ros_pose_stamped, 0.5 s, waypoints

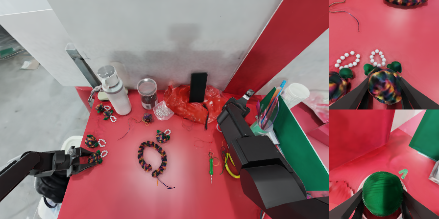R 604 -344 25, 53 -56 -64, -72 -69 0, 50. L 349 334 13, 23 -71 -67, -95 -31 -1, 42. Base. Camera 223 20 662, 50 1 -87, 1 -100 -1
right_pose: {position: {x: 0.6043, y: -0.3444, z: 0.0245}, orientation: {x: 0.833, y: -0.355, z: 0.390, w: 0.168}}
right_gripper: {position: 0.0498}
left_pose: {position: {x: 0.3492, y: 0.3343, z: 0.0133}, orientation: {x: 0.737, y: -0.539, z: 0.331, w: 0.237}}
left_gripper: {position: 0.0422}
base: {forward: 0.0000, left: 0.0000, turn_left: 0.000}

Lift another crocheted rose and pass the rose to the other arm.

right_pose: {position: {x: 0.6046, y: -0.3412, z: 0.0241}, orientation: {x: 0.834, y: -0.351, z: 0.393, w: 0.165}}
right_gripper: {position: 0.0668}
left_pose: {position: {x: 0.3504, y: 0.3332, z: 0.0442}, orientation: {x: 0.738, y: -0.539, z: 0.329, w: 0.237}}
left_gripper: {position: 0.0382}
base: {forward: 0.0000, left: 0.0000, turn_left: 0.001}
